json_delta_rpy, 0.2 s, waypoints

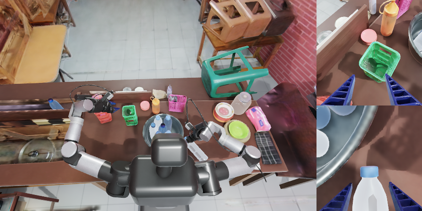R 322 -205 63, 23 36 -91, 59 -79 -17, 60. L 504 319 272, 46 -56 -70, -77 -63 0, 51. Camera -159 10 1339, 52 1 -85, -2 -100 -2

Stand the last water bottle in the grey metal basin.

{"right": {"position": {"x": 5.6, "y": 11.4, "z": -24.5}, "rotation": {"roll": 0.1, "pitch": 0.9, "yaw": -0.2}, "grip": 0.50}, "left": {"position": {"x": -0.1, "y": -0.3, "z": -0.1}, "rotation": {"roll": -0.1, "pitch": 0.0, "yaw": 0.2}}}
